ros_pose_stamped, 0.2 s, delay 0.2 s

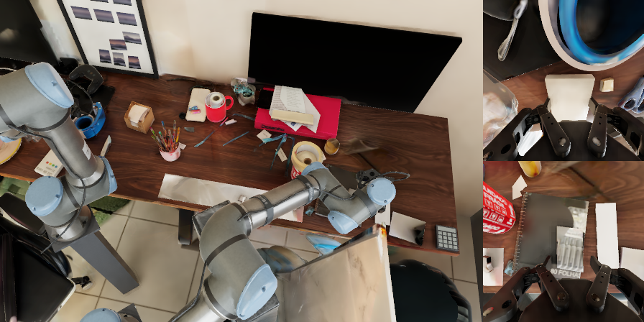R 881 -260 39, 19 20 -96, 74 -68 1, 82. L 74 520 16, -24 -15 -96, 54 -84 0, 75. Camera 235 -535 1326, 27 43 -86, 86 -52 0
right_pose: {position: {x: 0.8811, y: -0.2602, z: 0.0388}, orientation: {x: -0.906, y: -0.400, z: -0.127, w: 0.052}}
right_gripper: {position: 0.0819}
left_pose: {position: {x: 0.0739, y: 0.5201, z: 0.0157}, orientation: {x: 0.950, y: 0.277, z: -0.140, w: 0.038}}
left_gripper: {position: 0.0753}

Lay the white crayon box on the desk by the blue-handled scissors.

right_pose: {position: {x: 0.8801, y: -0.2605, z: 0.0298}, orientation: {x: -0.905, y: -0.402, z: -0.127, w: 0.055}}
right_gripper: {position: 0.0394}
left_pose: {position: {x: 0.0739, y: 0.5201, z: 0.0157}, orientation: {x: 0.950, y: 0.276, z: -0.141, w: 0.043}}
left_gripper: {position: 0.0876}
